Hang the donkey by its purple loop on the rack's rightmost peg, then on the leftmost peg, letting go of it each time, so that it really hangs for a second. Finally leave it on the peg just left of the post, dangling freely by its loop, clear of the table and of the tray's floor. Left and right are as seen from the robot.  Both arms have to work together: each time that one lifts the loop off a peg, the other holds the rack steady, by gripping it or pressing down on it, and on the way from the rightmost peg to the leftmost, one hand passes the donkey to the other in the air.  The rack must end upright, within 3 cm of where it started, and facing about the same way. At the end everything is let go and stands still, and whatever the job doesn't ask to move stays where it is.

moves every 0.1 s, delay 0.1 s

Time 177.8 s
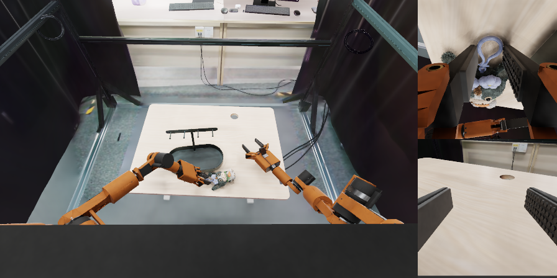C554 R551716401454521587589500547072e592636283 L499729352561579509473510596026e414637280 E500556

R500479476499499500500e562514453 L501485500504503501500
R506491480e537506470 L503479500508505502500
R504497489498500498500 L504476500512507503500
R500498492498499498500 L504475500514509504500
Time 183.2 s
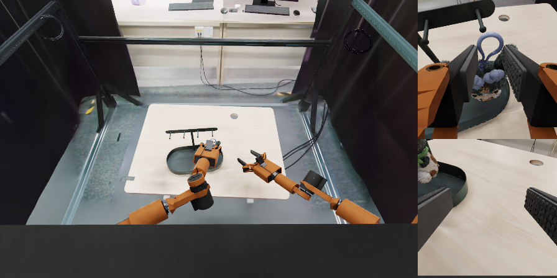C554 R542709377449542575583500556072e632636266 L504686381516559579598500480026e429641267 E500556

L499500520
L500501516
L500502512
L500503506
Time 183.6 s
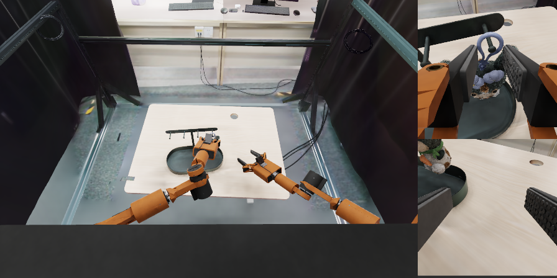C554 R542709377449542575583500556072e632636266 L504686387516559579598500480026e430639272 E500556

L500503502
L500502501500500500516
L500501501500500500516e497500504
L500501500500500500512e497500504
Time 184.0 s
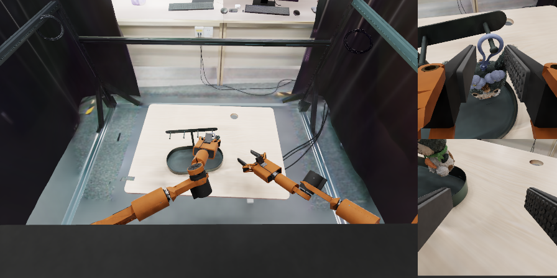C554 R542709377449542575583500556072e632636266 L504687389516559579598500480039e430639273 E500556

hold
hold
hold
hold
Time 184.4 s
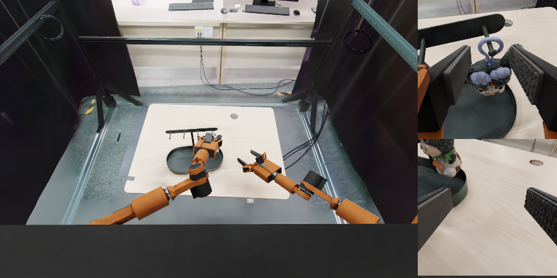C554 R542709377449542575583500556072e632636266 L504687389517559579598500480041e430638274 E500556

R494499497 L500498496
R487498494 L499495492
R477497491 L494489486
R468495490 L490487479501499500500
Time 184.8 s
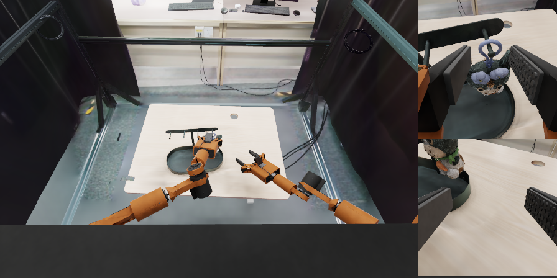C554 R539708375449542575583500556072e630637264 L504684387517558580598500480041e429639272 E500556

R477496493 L493492485
R481499496499499500500 L485495487501499500495
R477500497 L474493484502498500495
R479500497 L475494486502498500492
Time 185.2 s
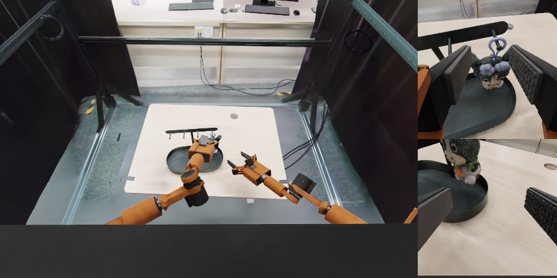C554 R527707372449543574582500557072e623640263 L497679379515556581598499482036e423643265 E500556

R480501501 L472498490502498500492e486509476
R482503504 L468501493502498500492e484509475
R483502504 L468501494502498500500
R490501502 L481501496
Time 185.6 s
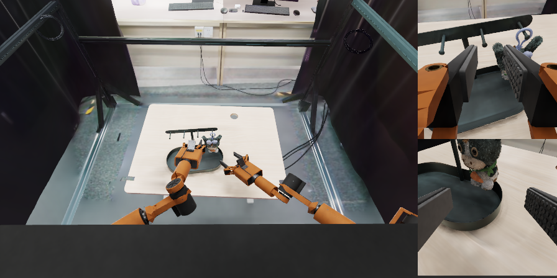C554 R520707372448542574582501557072e617642264 L486678375513554583599500485027e417646257 E500556

R492502504 L485503499501499500500
R491504506 L482504502502498499500
R493504506 L482504502e494503488
R493503504 L486503501501499500500e498503489
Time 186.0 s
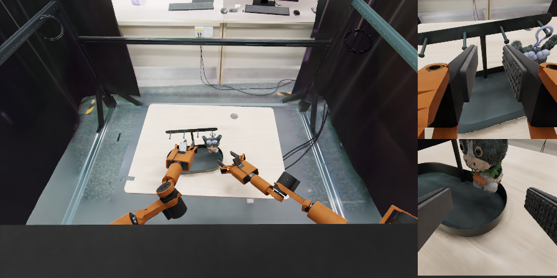C554 R516708375449543574582501557072e613642266 L477679376511552585599500487026e411647254 E500556

R495502504 L488503500
R496502503 L491502501501499500500
R497502502 L494502501
R498501502 L496502501
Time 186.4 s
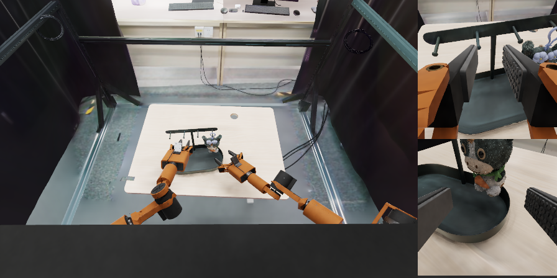C554 R515709376449543574582500557072e610642267 L474680376511551585599500488026e410647251 E500556

R498502502 L496502502
R497502502 L495502502501499500500
R498501502 L495503502
R498501502 L496503502
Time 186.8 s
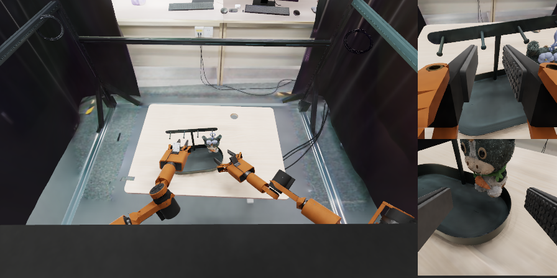C554 R514709377449543574582500557072e609642268 L472680377510550586599500489026e409647251 E500556

R498502502 L497502502
hold
hold
hold
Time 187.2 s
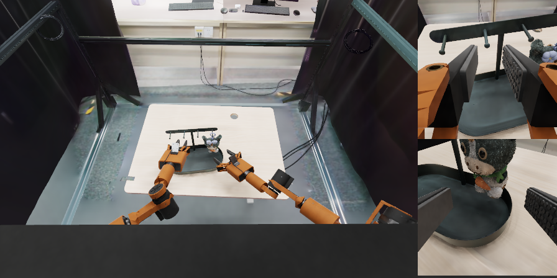C554 R513710378449542574582500557072e607642269 L471681377510550586599500489026e409647251 E500556

hold
R497504504 L500503504501498500500
R494506508 L499505509
R489510516 L500509516500498500500
R486513520 L500511520500497500500
R491509513 L500507512
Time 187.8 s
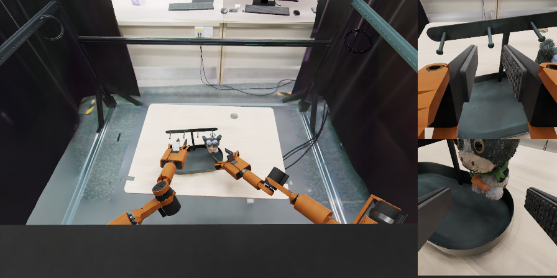C554 R510714384449543574582500557072e601641273 L470685383506550586600500493026e411647254 E500556

R491506511 L501504509
R491508513 L501505509
R492508513 L500505509e497498512
R494505507 L500503505e495498511
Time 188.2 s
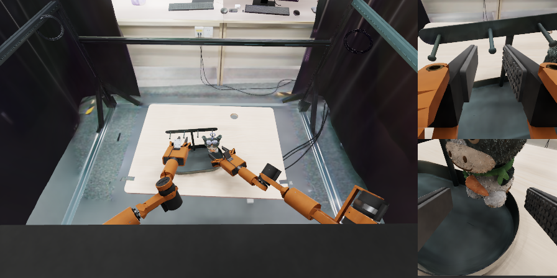C554 R507717388449543575583500556072e594639278 L470687386506550586600500493026e412646257 E500556

R495503506 L500501503
R495504507 L500501502
R494503507
R495502505 L501501501
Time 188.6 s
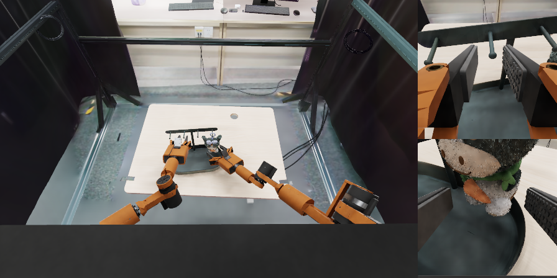C554 R505719391449543574582500557072e589638281 L471687387506550587600500493026e411646259 E500556

R496502504
R498501502 L500501500
R498501502 Le495500505
R499502502 Le495499505
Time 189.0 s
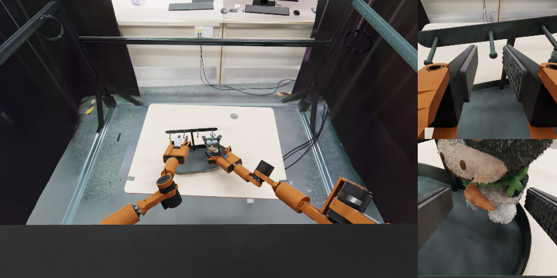C554 R503719392449543574582500557072e585637282 L471687388506550587600500493026e411646260 E500556

R499501501500499500495 L499501501500500500495
R499501501500499500495 L500501500500500500495
R500500501500500500492 L500501499500500500492
R501500500500500500492 L500501500500500500492
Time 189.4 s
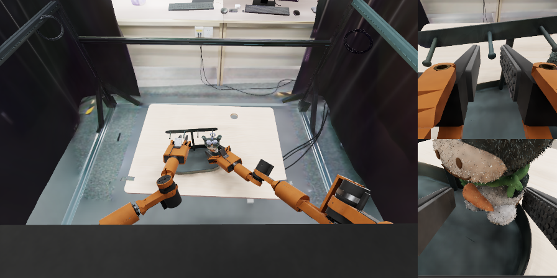C554 R503720393448543574582500557066e585636283 L471687388506550587600500493020e410645261 E500556

R501501500500500500492 L500501500500500500492
R500501500500500500492 L500501500500500500493
R499500500500500500492 L500500500500500500495
R500501500500500500492 L500500500500500500495
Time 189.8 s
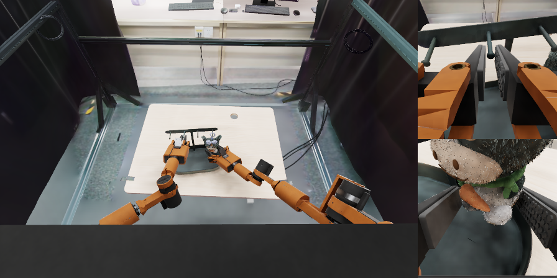C554 R503719393448542574582500558056e585636283 L471687388506550587600500493009e410645261 E500556

R500501500500500500492 L500501500500500500495
R500500500500500500492 L500501500500500500495
R500500500500500500492 L500500500500500500495
R500501500500500500492 L500500500500500500506
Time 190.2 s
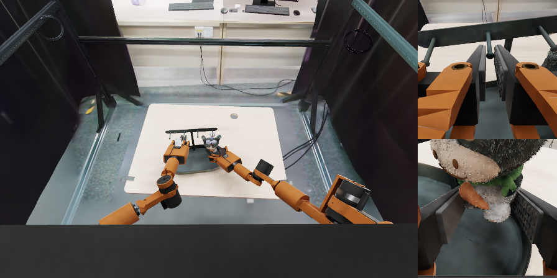C554 R503719393448542574582500558045e585636283 L471687388506550587600500493008e410645261 E500556

R500501500500500500495
R500500500500500500495
R500499500500500500506
R500497500
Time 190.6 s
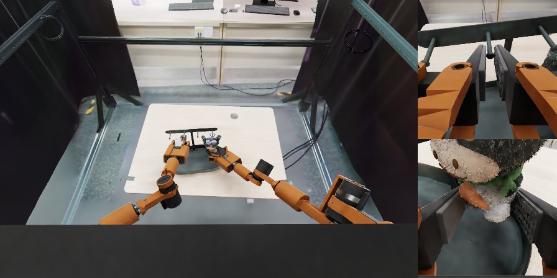C554 R502719393448542574582500558045e585636283 L471687388506550587600500493008e410645261 E500556

R500497500
hold
hold
hold
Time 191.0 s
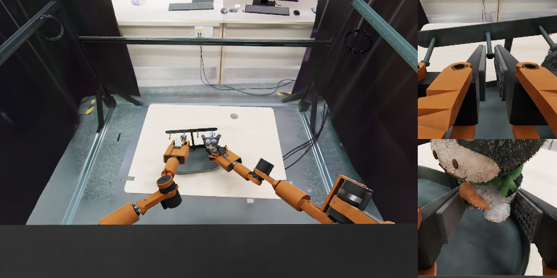C554 R502718393448542574582500557045e586636283 L471687388506550587600500493008e410645261 E500556

hold
R500500499
R500499497
R501499492
R501499489
R501500489
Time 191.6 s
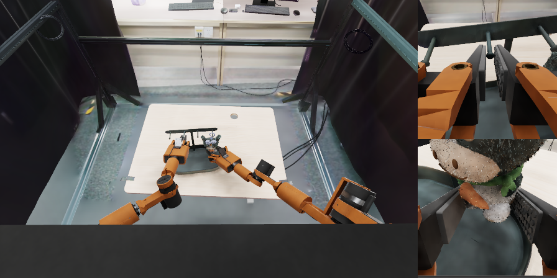C554 R502717391448542574582500558045e588637282 L471687388506550587600500493008e410645261 E500556

R500500491
R501500493
R501500494
R501501495
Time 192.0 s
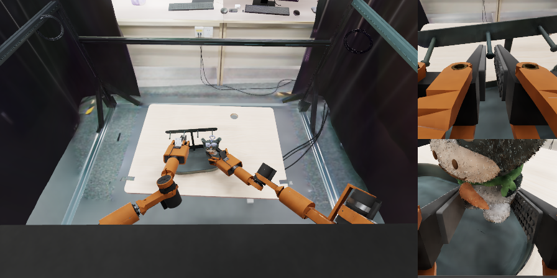C554 R502717387448542574582501558045e591639278 L471687388506550587600500493008e410645261 E500556

R500501495
R500500496
R500500497
R500500498
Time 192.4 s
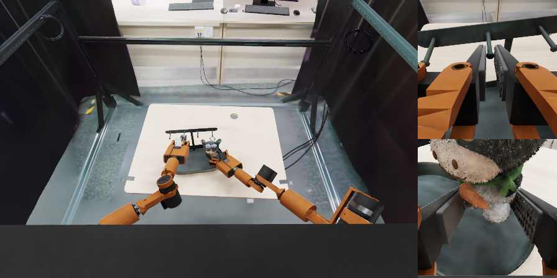C554 R503717385448542574582501557045e592640276 L471687388506550587600500493008e410645261 E500556

hold
hold
hold
hold
R500500498 L500501500500500500534
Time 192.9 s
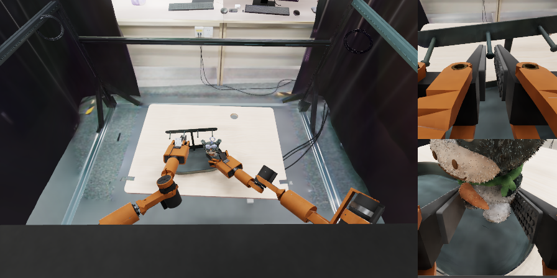C554 R503717385448542574582501557045e592640276 L471687388506550587600500493008e410645261 E500556

R500500496 L500501500500500500534
R498500493 L500500499500500500525
R496499491 L499499497500500500507
R493499491 L499494488
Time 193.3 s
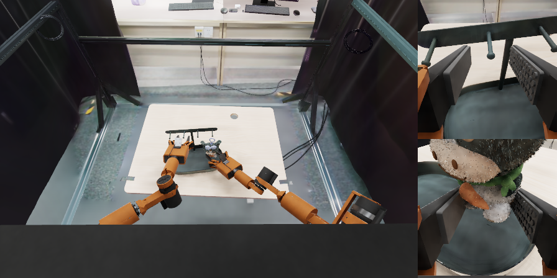C554 R502716383448542574582500558045e592641274 L471687388506549587600500493041e410645260 E500556

R490499491 L499490481
R486498491 L500488475
R484498491 L500486472
R480498491 L503487470
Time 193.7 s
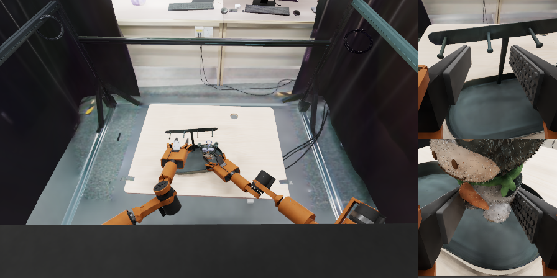C554 R498716379448542574582500557045e590643270 L471682379506549587600500493041e409647254 E500556

R478499491 L506488469e511505470
R476498492 L510491473e517504471
R478499493 L513494478
R482499494 L511496483499499500500
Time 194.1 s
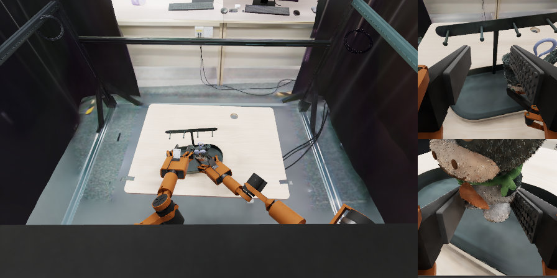C554 R488714376448542574582500557045e581643266 L474677366506550587600500493041e412648243 E500556

R485499496 L509498489
R487499497 L507500494
R489500497 L505500496
R491500498 L504500497e508500492
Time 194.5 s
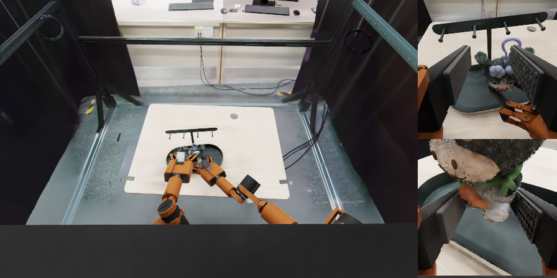C554 R482714374448542574582500557045e576642265 L477676363505550586600500494041e416648240 E500556

R493500499 L503500498e508500492
R494500499 L503501497
R495500498 L503500498
R495500499 L502500499
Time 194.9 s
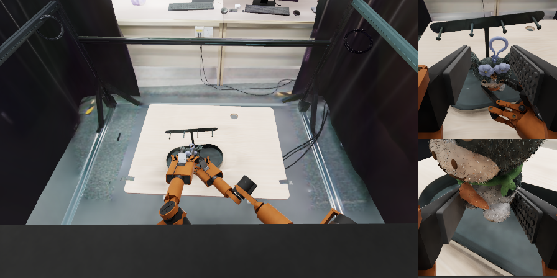C554 R480713374448542574582500557045e573642264 L478676362505550586600500494041e418648239 E500556

R495500499
R495499499
R497500499
hold
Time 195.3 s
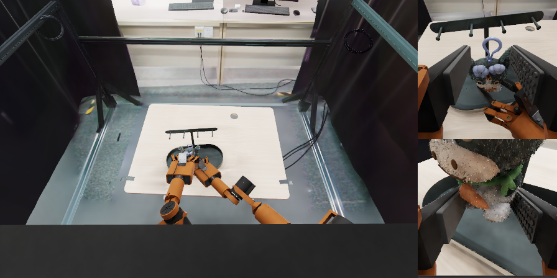C554 R478713373448542574582500557045e571642264 L478676362505550586600500494041e418648239 E500556

hold
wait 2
L501504504500501500500
L502507508500503500500
L502508511500503500500
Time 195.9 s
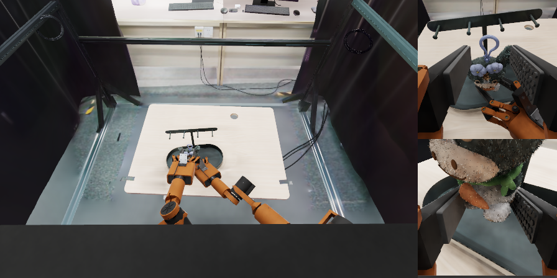C554 R478713373448542574582500557045e571642264 L479677363506550586600500493041e418648239 E500556

L501508513500502500500
L501507512
L501505508500502500500
L501504506
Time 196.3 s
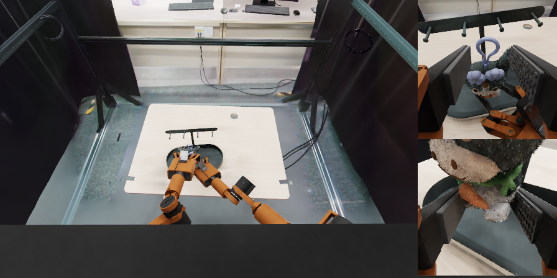C554 R478713373448542574582500557045e571642264 L480680367509550586599500489041e416648243 E500556

L500504506
L500503505
L501503505
L501503505
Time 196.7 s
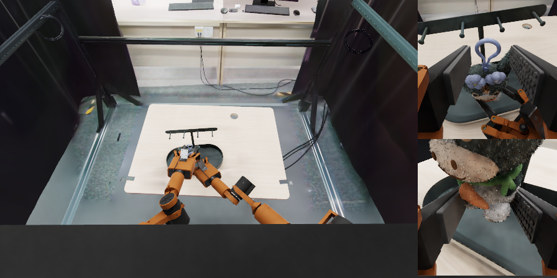C554 R478713373448542574582500557045e571642264 L480681370510550586599501488041e415648245 E500556

L500502503
L500502502
L500502502
L500501501500500500495
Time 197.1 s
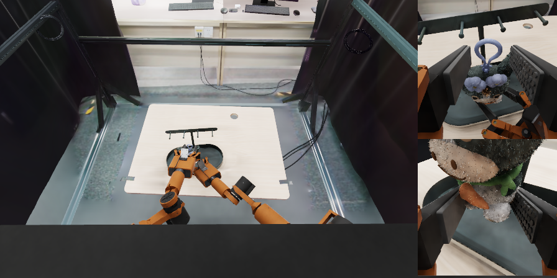C554 R478713373448542574582500557045e571642264 L480682371510550586599501488041e415648247 E500556

L500501500500500500495
L500501500500500499492
L500500501500500499492
L500501500500500500492
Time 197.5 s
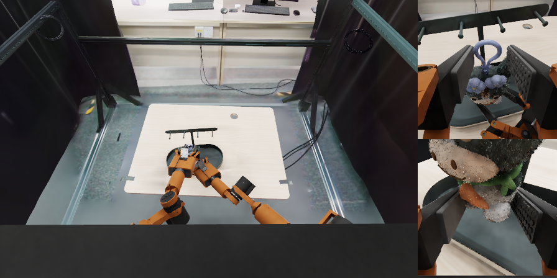C554 R478713373448542574582500557045e571642264 L480682371510550586599500488033e415648247 E500556

L500501500500500500492
L500501500500500500492
L500500500500500500495
L500500500500500500495
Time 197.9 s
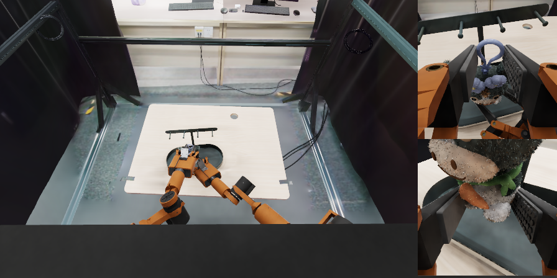C554 R478713373448542574582500557045e571642264 L480682371510550586599500488026e415648247 E500556

L500501500500500500506
hold
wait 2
R500501500500500500528
R500500500500500500528
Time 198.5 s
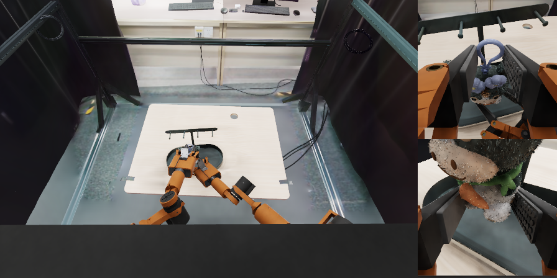C554 R478713373448542574582500557048e571642264 L480682371510550586599500488026e415648247 E500556

R500500500500500500521
R500501500500500500505
hold
hold
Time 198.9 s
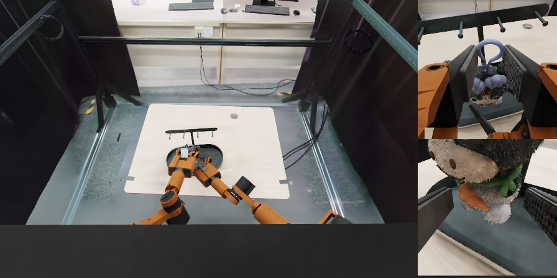C554 R478713373448542574582500557071e572642263 L480682371510550586599500488026e415648247 E500556

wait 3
R503498496
R507496492
R514492484500501500500
R519489479499502499500
R524486483498505499500 L498501500
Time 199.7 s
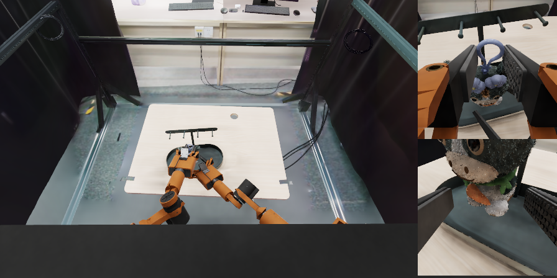C554 R482709367449543575582500557071e576645256 L480682371510550586599500488026e415648247 E500556

R527482490499509500500 L495502499
R522486493499508500500 L496502499
R519484498498508500500 L490503498
R520476501498510499500 L483505497
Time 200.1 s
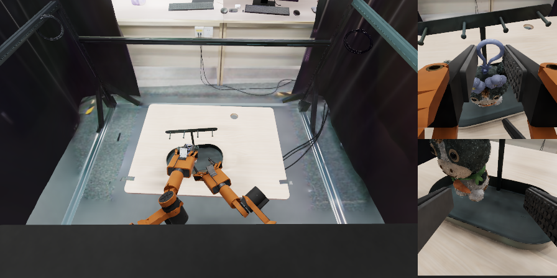C554 R493702364459545579589501546071e578647243 L478682371510550586599500488026e413648246 E500556

R520477500498510499500 L481507496
R518475504498510500495 L480506496
R515472508498510500495 L479506497
R514475508498510499495 L479507497
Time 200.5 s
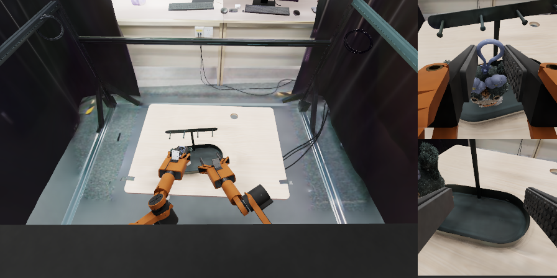C554 R501689367472547584595501532067e570645236 L469684370510550586599500488026e406648243 E500556

R510476516499511499492 L477508498500499500500
R508480521499512499492 L475508499
R505484518499510500492e479493516 L479506499
R501492513499506500492e495499519 L484505505
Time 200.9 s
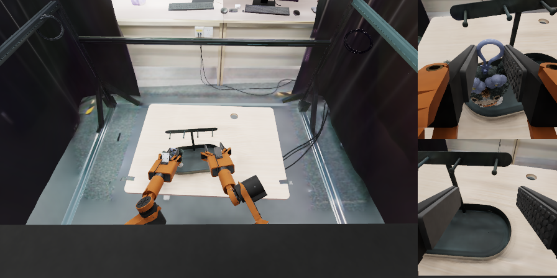C554 R504680374486548586599501515057e559641237 L460687369509550586599500489026e399648242 E500556

R501497512499504499492 L485505509
R500498508500503500492 L488504507e497500501
R500499504500501500492e507503511 L495502508e502501503
R499500501500500500492e514506512 L499501509500499500500
